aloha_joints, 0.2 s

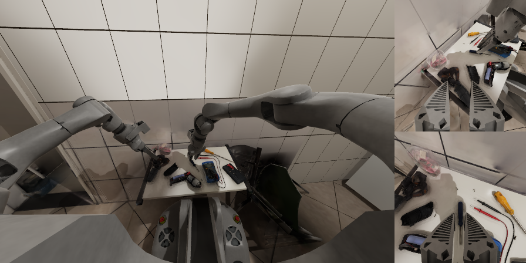R joints 5 -11 -112 -64 130 -44 -31, 358 44 46, 30 16 -94, 48 -88 0, 30. L joints 48 64 29 -108 -23 69 -56, 304 272 134, 31 -35 -88, -74 -67 0, 65. Base. Camera -241 28 607, 86 -2 -50, -2 -100 1
[0.844, 1.112, 0.511, -1.884, -0.404, 1.203, -0.978, 0.54, 0.084, -0.186, -1.952, -1.114, 2.276, -0.767, -0.541, 0.25, 0.000, 0.000, 0.000]

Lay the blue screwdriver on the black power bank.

[0.844, 1.112, 0.511, -1.884, -0.404, 1.203, -0.978, 0.54, 0.067, -0.164, -1.958, -1.076, 2.260, -0.766, -0.519, 0.26, 0.000, 0.000, 0.000]
